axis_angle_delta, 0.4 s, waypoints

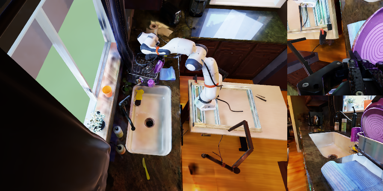R 442 -266 248, -67 11 -74, 73 -13 -67, 3. Camera 518 752 1428, 5 -46 -89, -99 -11 0

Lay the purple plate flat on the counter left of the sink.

position: -0.1 -0.1 8.3; rotation: 0.33 0.91 0.24 1.2; gripper: 0.0
